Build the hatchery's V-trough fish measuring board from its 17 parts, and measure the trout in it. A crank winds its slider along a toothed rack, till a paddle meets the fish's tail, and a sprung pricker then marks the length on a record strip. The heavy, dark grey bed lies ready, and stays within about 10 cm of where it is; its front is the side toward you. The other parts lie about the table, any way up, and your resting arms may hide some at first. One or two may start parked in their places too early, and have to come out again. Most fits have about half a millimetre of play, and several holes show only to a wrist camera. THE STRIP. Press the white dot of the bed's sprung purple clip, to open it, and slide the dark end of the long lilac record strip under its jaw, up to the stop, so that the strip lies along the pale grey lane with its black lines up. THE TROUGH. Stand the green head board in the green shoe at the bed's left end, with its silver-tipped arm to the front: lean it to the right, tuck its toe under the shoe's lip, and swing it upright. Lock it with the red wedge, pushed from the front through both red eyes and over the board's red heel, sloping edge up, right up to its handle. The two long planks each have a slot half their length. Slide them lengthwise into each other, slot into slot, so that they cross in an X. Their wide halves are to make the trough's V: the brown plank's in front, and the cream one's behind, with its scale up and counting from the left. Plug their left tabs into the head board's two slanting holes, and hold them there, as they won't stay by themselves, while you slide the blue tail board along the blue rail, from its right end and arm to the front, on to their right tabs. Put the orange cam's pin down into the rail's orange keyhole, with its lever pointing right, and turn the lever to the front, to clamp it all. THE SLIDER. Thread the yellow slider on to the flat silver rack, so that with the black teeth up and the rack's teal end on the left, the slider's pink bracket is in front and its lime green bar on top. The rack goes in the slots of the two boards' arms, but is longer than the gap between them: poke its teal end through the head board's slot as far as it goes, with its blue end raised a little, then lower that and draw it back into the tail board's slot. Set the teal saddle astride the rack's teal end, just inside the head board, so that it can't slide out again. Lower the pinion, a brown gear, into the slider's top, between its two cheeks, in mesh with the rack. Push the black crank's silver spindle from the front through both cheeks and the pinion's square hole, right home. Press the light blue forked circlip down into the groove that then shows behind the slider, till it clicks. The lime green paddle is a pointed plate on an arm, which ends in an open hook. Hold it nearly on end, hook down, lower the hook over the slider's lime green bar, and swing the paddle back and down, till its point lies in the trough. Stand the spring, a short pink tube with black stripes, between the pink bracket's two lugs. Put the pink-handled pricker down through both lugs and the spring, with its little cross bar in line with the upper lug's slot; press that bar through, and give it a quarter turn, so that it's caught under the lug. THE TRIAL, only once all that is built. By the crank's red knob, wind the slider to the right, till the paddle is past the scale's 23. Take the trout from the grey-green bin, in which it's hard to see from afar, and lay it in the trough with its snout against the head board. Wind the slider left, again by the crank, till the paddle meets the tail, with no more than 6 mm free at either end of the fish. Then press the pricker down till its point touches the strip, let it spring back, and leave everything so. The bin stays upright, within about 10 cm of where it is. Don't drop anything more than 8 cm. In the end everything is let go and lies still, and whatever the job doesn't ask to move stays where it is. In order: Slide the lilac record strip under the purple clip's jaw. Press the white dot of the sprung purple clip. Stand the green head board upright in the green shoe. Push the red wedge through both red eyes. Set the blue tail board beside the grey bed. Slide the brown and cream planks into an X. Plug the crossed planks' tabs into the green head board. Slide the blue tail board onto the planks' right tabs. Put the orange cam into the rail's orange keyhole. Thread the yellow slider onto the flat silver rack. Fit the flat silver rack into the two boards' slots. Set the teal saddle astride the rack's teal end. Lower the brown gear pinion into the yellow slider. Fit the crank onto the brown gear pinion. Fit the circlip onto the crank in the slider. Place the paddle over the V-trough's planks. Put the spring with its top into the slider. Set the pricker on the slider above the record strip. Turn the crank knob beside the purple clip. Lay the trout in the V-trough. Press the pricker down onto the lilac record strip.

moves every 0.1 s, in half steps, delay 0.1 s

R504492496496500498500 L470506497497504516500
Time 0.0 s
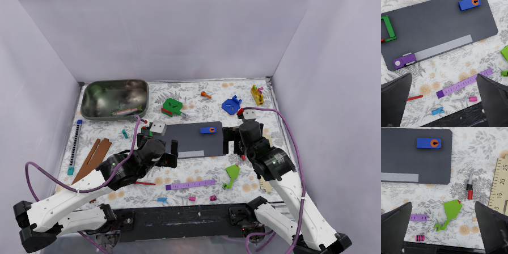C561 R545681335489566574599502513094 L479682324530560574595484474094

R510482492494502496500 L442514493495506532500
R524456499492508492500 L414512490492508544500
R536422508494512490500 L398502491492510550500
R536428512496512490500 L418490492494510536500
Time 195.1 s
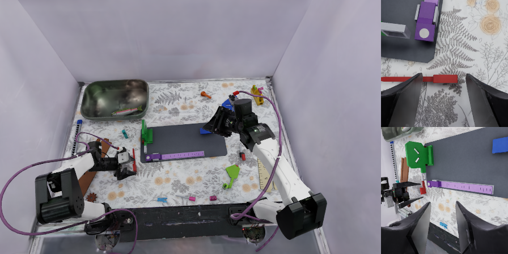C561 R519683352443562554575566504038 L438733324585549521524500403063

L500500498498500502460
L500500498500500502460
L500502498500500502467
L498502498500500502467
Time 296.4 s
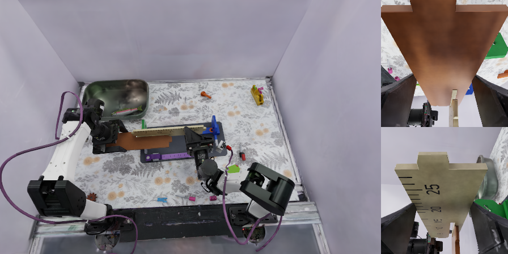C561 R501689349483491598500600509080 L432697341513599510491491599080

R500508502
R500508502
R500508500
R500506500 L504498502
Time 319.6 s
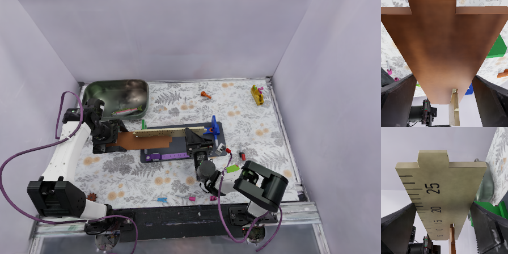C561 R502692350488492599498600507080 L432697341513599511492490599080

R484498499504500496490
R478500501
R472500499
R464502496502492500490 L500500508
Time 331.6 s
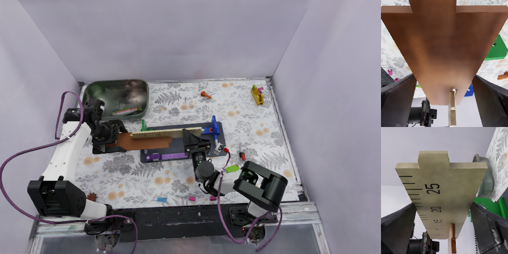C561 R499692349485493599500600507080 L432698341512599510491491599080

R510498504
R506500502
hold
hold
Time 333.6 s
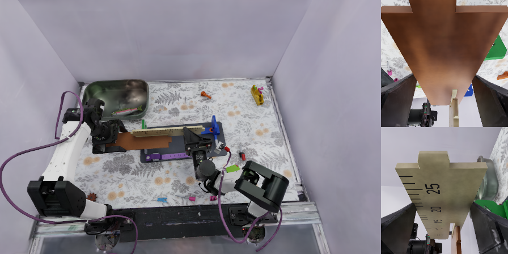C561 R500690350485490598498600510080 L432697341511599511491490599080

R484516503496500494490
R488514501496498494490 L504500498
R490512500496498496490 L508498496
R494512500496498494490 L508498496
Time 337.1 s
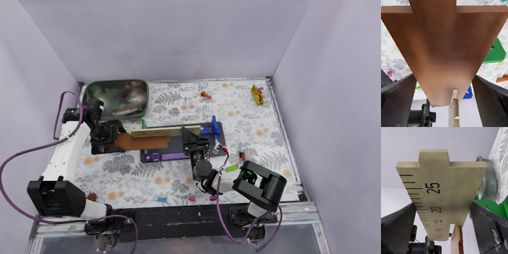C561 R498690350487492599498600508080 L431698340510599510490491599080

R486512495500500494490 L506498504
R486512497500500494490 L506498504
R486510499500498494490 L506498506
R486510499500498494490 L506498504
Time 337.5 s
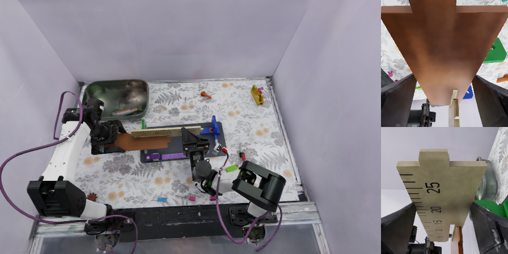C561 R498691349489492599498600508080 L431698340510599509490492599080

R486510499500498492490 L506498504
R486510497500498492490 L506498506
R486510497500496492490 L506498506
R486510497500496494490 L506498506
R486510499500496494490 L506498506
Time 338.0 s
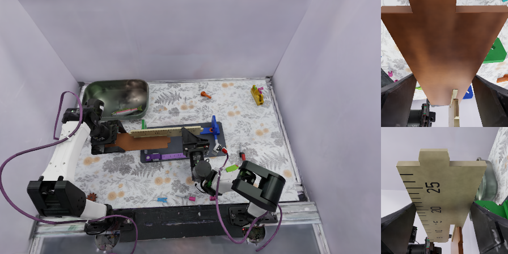C561 R498691349489492599498600508080 L431698340510599510490491599080

R486510499500496494490 L506498506
R486510499500496494490 L506498504
R486510499500496494490 L504498504
R486510499500496494490 L504498504
R486510497500496494490 L504498502
R492510500500496494490 L504500502
R498510502500496494490 L504498502
R498510502500496494490 L504498502
R504510502500496494490 L504500502
R510510502500496494490 L504500502
R514510503500496494490 L504500500
R512510501500496494490
R510512500500496494490
R506506498 L494504498
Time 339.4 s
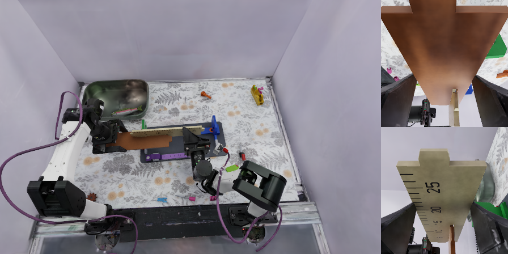C561 R499691350489493599500600507080 L433697341514598510491491599080

R508504500 L482506497498500510490
R508504500 L482506497498498510490
R508504500 L482506499498500510490
R508504500 L482506501500500510490
R508504500 L484506501500500510490
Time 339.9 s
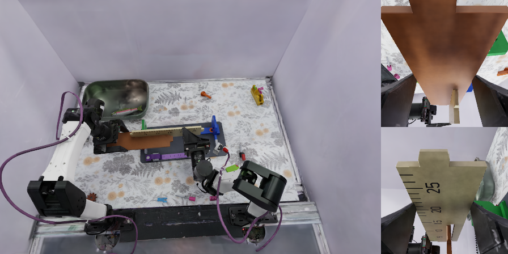C561 R499691350487492599500600508080 L434697341516598510491491599080

R508504500 L484506503502500510490
R506502500 L484506503502500510490
R506502502 L484506503502500510490
R506502502 L486504503502498508490
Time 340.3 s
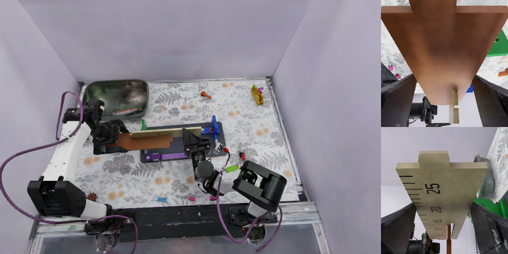C561 R499692349485492599500600508080 L433697340515598509491492599080

R506500504 L486504503502498508490
R508500504 L488504503502498506490
R508500504 L490504504
R508500504498506500490 L492502504
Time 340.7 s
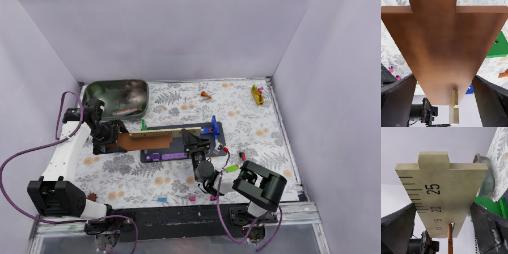C561 R498692349484492598500600508080 L433697340514599509491492599080

R510500504498506500490 L494502502
R508500504498506500490 L494502502
R508500504498506500490 L496502500
R508500504
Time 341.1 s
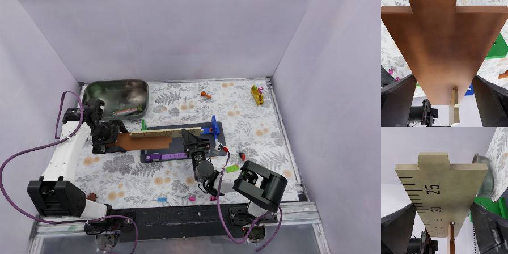C561 R498692349484492598501600508080 L432697341512599510492491599080

R506498504
R506498504 L504500498
R506498502 L506498498
R504496502 L506498496
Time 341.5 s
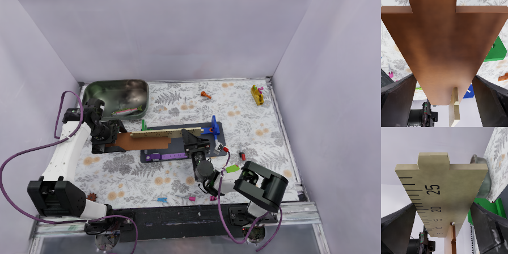C561 R499693349484493599503600507080 L431698341510599510492490599080

R504494502502502506490 L506498496
R504494502 L506498496
R504494502 L506498496
R502494502 L506498496
R502494502 L504498494
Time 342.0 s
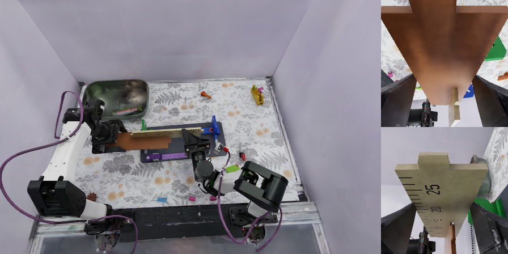C561 R499693349485493599503600507080 L431698341510599511492490599080

R502494502 L504498496
R506494500504500508490 L504498496
R510496498503498512490 L504498498
R508496498503498512490 L504498498
R508494496504498510490
R504492496504498508490
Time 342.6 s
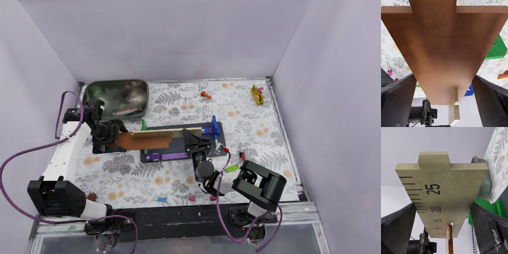C561 R500693349486493599501600508080 L432698341512599511492490599080

R502492496504496508490
R502492496502496508490
R502492496502496508490
R502492498502498506490
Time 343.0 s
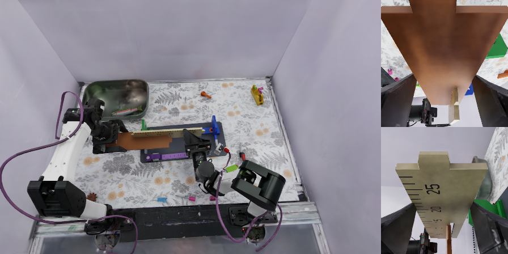C561 R500693349486492599501600508080 L432697341513599511492490599080

R500490498502498506490 L496502500
R498490498 L494502502
R498492498 L494504502
R498492498 L494504502
R498492498 L494504502
R498492498 L494504502
R500490498502498500490 L494504502
R500488498500498496490 L496504502
R504476498 L496502502
R506464496 L496502500
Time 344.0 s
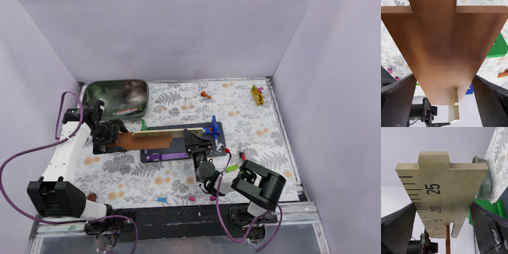C561 R501693349485492599500600508080 L433697341513599511491491599080

R504468496 L496502500
R500476496 L496502502
R496490498 L496502502
R496490500 L496504502
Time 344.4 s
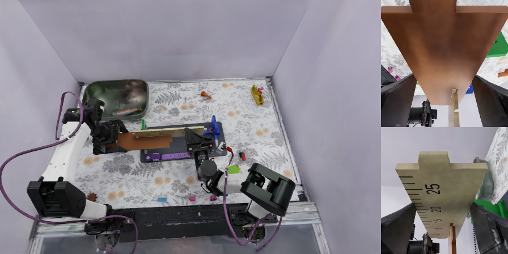C561 R502690349485493599502600508080 L433697340514599510491491599080

R496490500 L496502502
R496490498 L496502502
R496490500
R496492500
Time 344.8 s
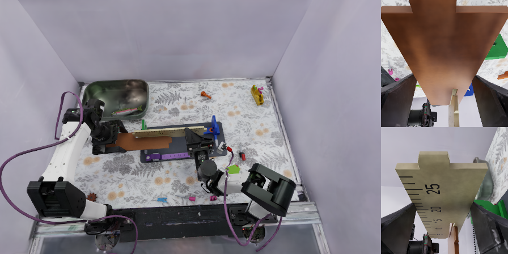C561 R502690349485493599502600507080 L432697340512599510491491599080

R496494500
R496494500
R496494500
R496494500
R496494500
R496494500
R496494500
R496494500
R496494500
R498494500
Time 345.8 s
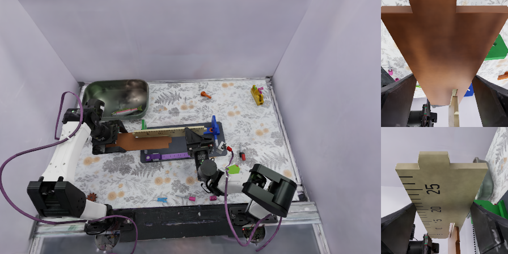C561 R502690349485493599502600507080 L432697340512599510491491599080

R500494500
R500494500
R498494500
R498496500
R500496500
hold
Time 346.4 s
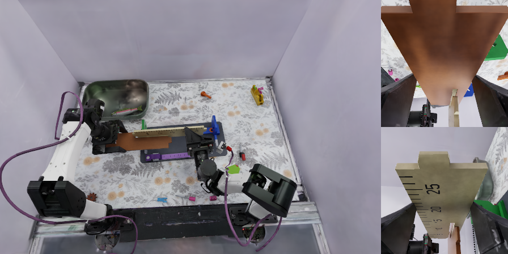C561 R502689349485493599503600507080 L432698340512599510491491599080

hold
R496496496504500506490
R492496494504498508490
R490504496504498508490
R490522498
R490534500
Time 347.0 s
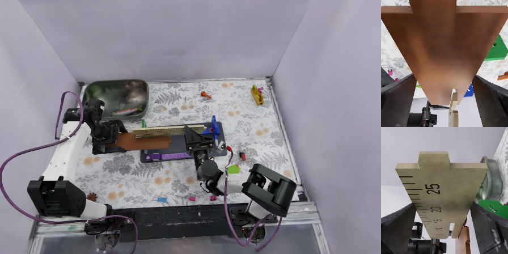C561 R501686349485489598497599511080 L432698341512599510491491599080

R494534500496500496490
R496526498496500496490
R498524498496500496490
R498524498494500494490
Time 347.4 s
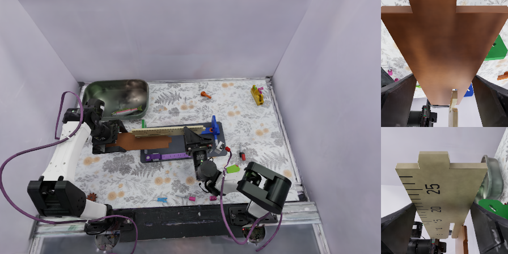C561 R500687349485488598496599511080 L432698341512599510491491599080

R498526498494500494490
R498526500494500494490
R498524500496500494490
R498522500496500494490
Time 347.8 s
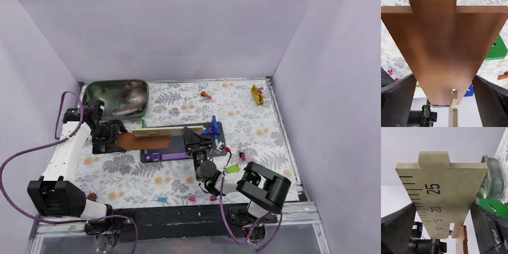C561 R500688349485489598496599510080 L432698341512599510491491599080

R500514498498500494490
R502506498
R502506498
R502506498
R502504498
R502504498
R502504498
R502504498
hold
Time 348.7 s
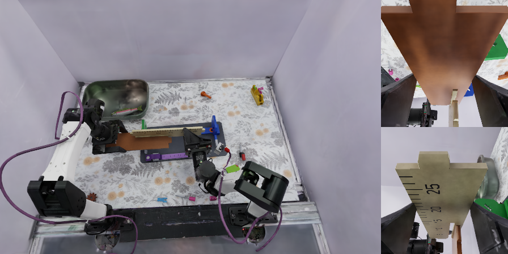C561 R500690349485490598497600509080 L432698340512599510491491599080

hold
hold
hold
hold
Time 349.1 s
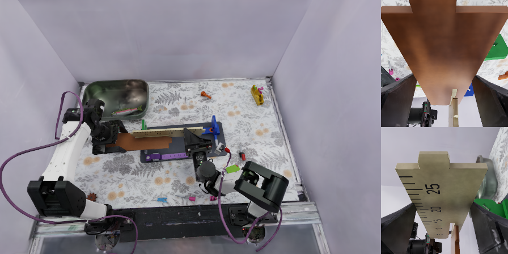C561 R500691349485491598498600509080 L432698340512599510491491599080

hold
R498502500498500498490
R498504500498502496490
R494504498
R488502497
R484502499
R480500501
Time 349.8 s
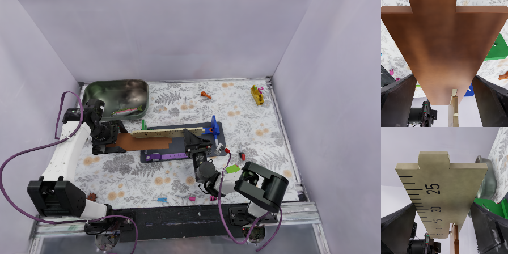C561 R500691348486491599499600509080 L432698340512599509492492599080

R480500503
R480500503
R482500503
R484500503
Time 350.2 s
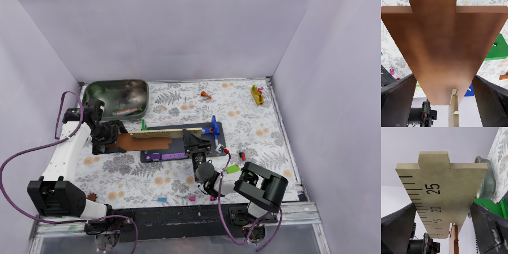C561 R500691348486491599500600509080 L432698340512599509492492599080

R484500503
R484500503
R484500503
R488498501
R490498500 L506498498
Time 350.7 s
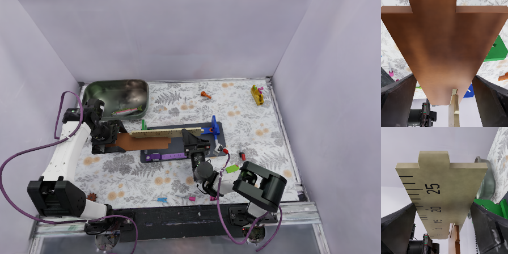C561 R499691348487492599500600509080 L431698341510599510492491599080

R492500498 L508498498
R494500498 L508498498
R494500498 L506498498
R494500498 L506498498
R494500498 L506498498
R494500498 L504498498
R494500498 L504498498
R494500498 L506498498
R494500498 L504498498
R494500498 L504498498
R494500498 L504498498
R494500498 L504498498
R500500500 L504498500
R506498502 L504498500
R508498502 L504498500
R514500503 L504498500
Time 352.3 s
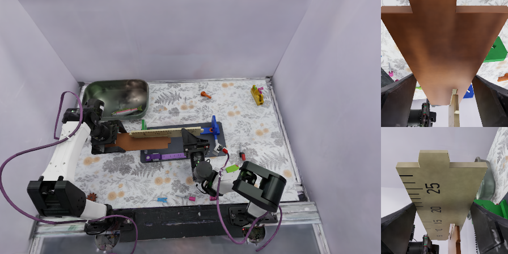C561 R498691349488492599501600508080 L431698340510599510491491599080

R520500503 L504498500
R524500501 L504498502
R524502499 L504498502
R524502499
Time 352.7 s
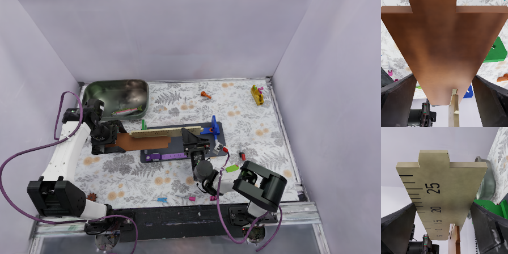C561 R499691349486492599501600509080 L431698340511599509490492599080

R522504497
R522504497
R522504497
R522504497
R518504499
